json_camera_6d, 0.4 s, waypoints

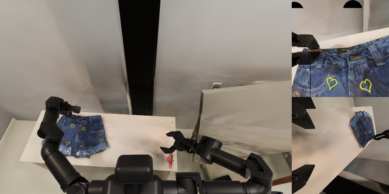R 118 303 1190, -67 10 73, 45 -73 52, 96. L -606 133 1393, -19 29 94, -21 92 -33, 9. Camera 1304, 1 -56 -83
{"right": {"position": [0.118, 0.303, 1.190], "rotation": [-0.589, -0.675, -0.444, 0.448, -0.730, 0.515], "gripper": 0.096}, "left": {"position": [-0.606, 0.133, 1.393], "rotation": [0.959, 0.260, 0.117, -0.210, 0.922, -0.326], "gripper": 0.009}}

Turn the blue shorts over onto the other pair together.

{"right": {"position": [0.123, 0.311, 1.186], "rotation": [-0.590, -0.679, -0.437, 0.458, -0.727, 0.511], "gripper": 0.097}, "left": {"position": [-0.614, 0.137, 1.396], "rotation": [0.957, 0.263, 0.123, -0.211, 0.920, -0.329], "gripper": 0.000}}
